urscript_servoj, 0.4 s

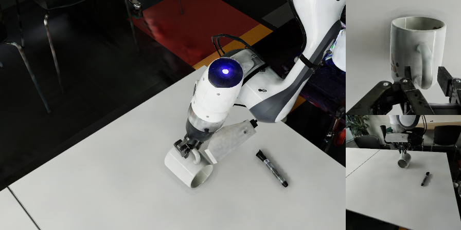R joints 18 40 -24 -104 1 142 89, 648 -87 125, 0 -24 -97, 100 -3 0, 40. Camera 1177 410 1078, -45 -49 -75, -73 68 0
servoj([0.3096, 0.6975, -0.4111, -1.8207, 0.0135, 2.4772, 1.5566])
rq_move(139)

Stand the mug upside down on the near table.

servoj([0.1657, 0.6767, -0.3017, -1.8098, 0.1728, 2.4570, 1.3685])
rq_move(138)
